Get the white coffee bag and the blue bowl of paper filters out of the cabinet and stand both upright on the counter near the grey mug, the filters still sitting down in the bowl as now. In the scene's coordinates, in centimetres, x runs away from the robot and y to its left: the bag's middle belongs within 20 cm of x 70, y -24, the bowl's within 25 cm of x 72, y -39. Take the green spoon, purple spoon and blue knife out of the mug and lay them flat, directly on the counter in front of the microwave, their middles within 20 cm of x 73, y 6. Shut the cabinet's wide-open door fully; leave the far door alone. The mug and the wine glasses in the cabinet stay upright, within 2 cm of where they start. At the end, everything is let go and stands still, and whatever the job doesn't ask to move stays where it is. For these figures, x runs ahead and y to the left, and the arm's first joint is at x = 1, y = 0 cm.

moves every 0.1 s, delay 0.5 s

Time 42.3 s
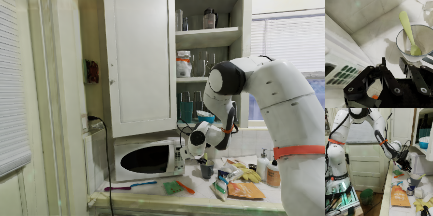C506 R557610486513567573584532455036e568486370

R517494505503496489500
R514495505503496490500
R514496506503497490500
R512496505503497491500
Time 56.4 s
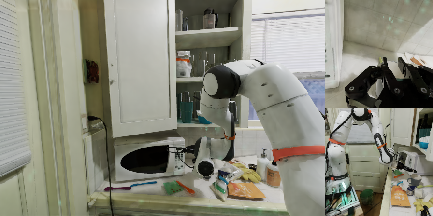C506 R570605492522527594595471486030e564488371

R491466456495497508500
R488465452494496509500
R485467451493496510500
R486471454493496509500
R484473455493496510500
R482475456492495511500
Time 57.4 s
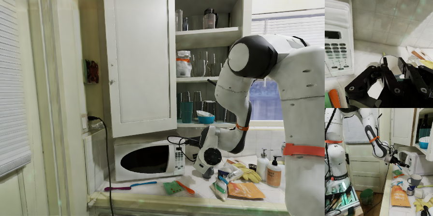C506 R566594474514538591598483492030e577475353

R484480462491497512500
R490482471494499509500
R490480470494499510500
R489480467493499511500
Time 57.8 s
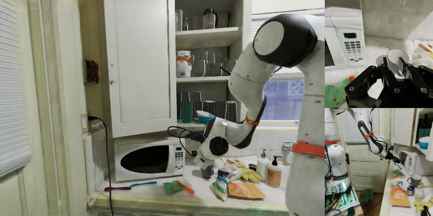C506 R560588463505547588600493498030e587470341

R487479463491498512500
R491481472493499510500
R490479471494499510500
R487479468493499511500
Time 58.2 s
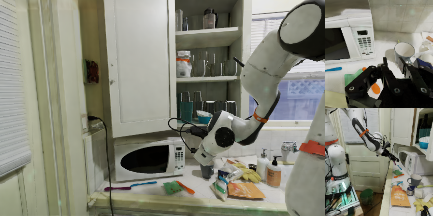C506 R555583453495553584600503503030e594469331

R485479466492498512500
R488482473494499510500
R491483477495500509505
R492486480495500508505
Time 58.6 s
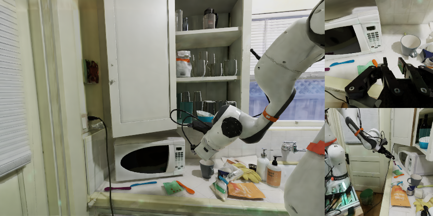C506 R551578443487560579599514506030e601470322

R492488482495500507500
R494489486496500506500
R495491489497501505500
R496492492497501504500
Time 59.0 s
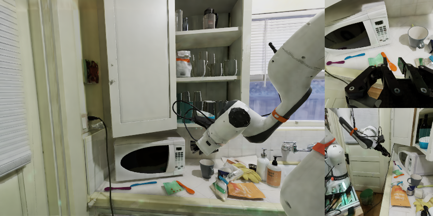C506 R546573433478564574597525508031e605471313

R497493494498501504500
R497493495498501504500
R497494496498501504500e490500493
R496493496498502504500e487500493
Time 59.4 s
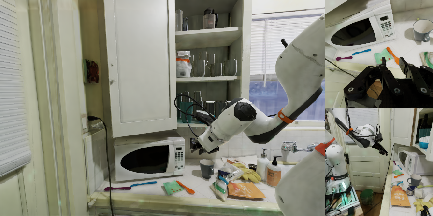C506 R543570426472565570595531509035e604472307

R498494498498502503500
R498494502499502503500
R500495505499502503500
R499496505499502503500
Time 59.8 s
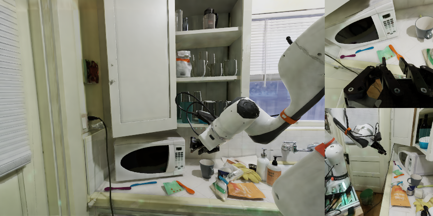C506 R542569423469566568594534509035e603473303

R499496505499502503500
R499496506499502503500
R499496506
R499496505e496499503
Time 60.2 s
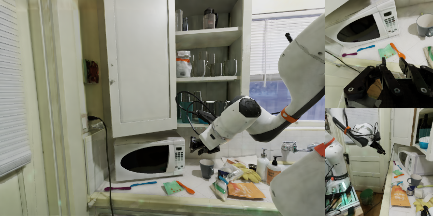C506 R541568421468566568593535509035e601473301

R499498504e496499503
R498500502
R498502502
R498503500
